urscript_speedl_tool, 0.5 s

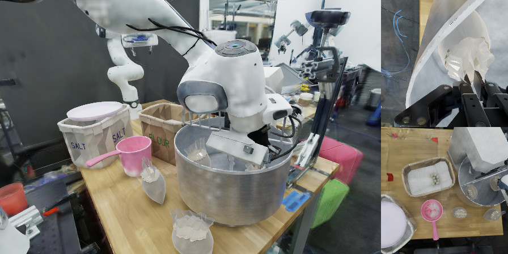R 180 320 452, 30 91 27, -71 2 70, 14. Camera 508, -2 40 92, 100 4 0

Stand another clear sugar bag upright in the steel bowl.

speedl(in_tool([-0.009, -0.008, 0.019, 0.01, 0.00, 0.01]), a=5)
rq_move(255)
